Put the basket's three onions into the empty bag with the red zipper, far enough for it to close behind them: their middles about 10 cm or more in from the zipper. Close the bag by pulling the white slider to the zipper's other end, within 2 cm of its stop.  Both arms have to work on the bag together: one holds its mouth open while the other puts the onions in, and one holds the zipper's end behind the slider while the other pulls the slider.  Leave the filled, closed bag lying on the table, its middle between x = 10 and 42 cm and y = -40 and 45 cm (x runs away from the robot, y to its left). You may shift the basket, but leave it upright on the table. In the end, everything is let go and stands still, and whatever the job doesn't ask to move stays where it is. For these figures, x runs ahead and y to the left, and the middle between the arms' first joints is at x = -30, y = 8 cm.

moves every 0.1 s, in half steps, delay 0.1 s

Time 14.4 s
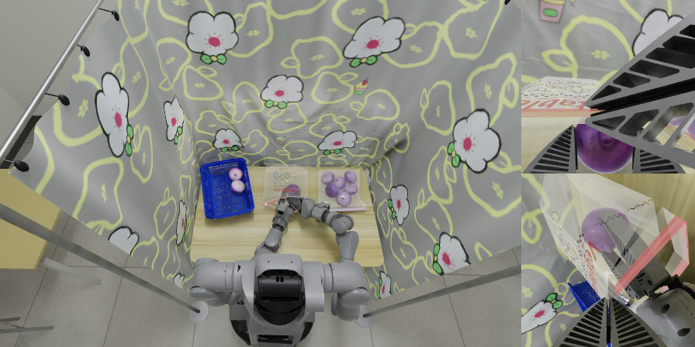C558 R527831417435546561494577436001e565803286 L538847440537510592592488464074e451803306

L506492514501500498519
L501498503501500498515
hold
hold
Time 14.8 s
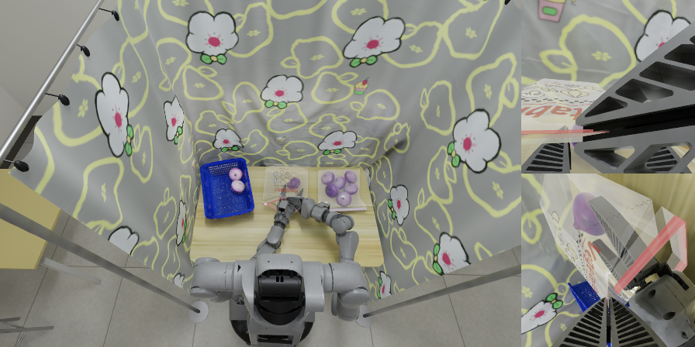C558 R527831417435546561494577436001e565803286 L539847443537509592592486464091e454802310

L501496503
hold
hold
hold
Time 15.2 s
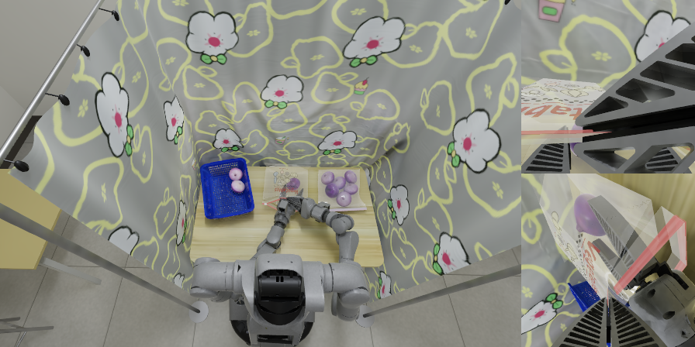C558 R527831417435546561494577436001e565803286 L539846443537509592592486464091e454802310

hold
hold
hold
L490498475500502504500
L480496450500504509500
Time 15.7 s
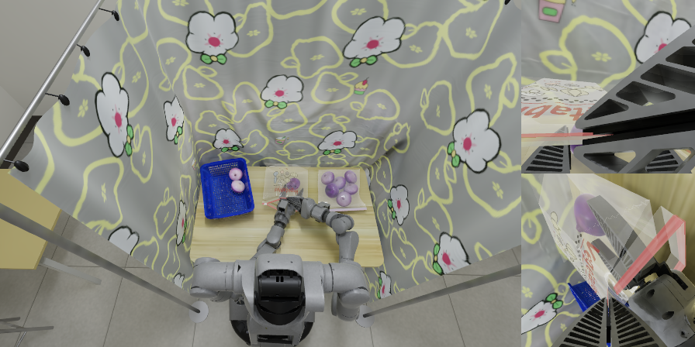C558 R527831417435546561494577436001e565803286 L539845442537508592592486464091e453803309

L470500416501508516491
L465502395502510519491
L461504389502512519483
L462504387500512518488
